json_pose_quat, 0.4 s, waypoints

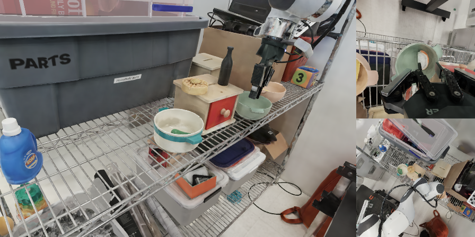R 661 -238 79, -7 28 -96, -20 94 29, 38. Camera 357 382 353, 61 -60 -51, -65 -75 10
{"arm": {"position": [0.661, -0.238, 0.079], "rotation": [0.019, 0.105, -0.984, -0.144], "gripper": 0.038}}

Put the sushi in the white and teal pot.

{"arm": {"position": [0.663, -0.233, 0.034], "rotation": [0.017, 0.132, -0.981, -0.138]}}
